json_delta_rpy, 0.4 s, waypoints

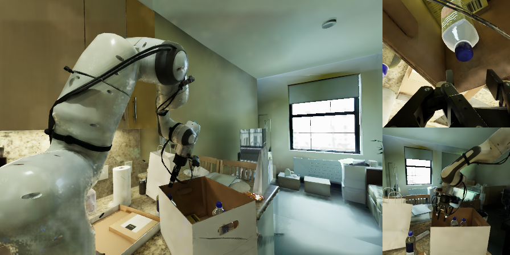R 502 207 280, -22 30 -93, -81 -58 0, 47. Camera -80 -375 574, 80 60 0, 60 -80 -2

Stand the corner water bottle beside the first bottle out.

{"arm": {"position": {"x": -10.4, "y": 9.1, "z": -68.0}, "rotation": {"roll": -0.1, "pitch": 0.1, "yaw": -0.1}}}
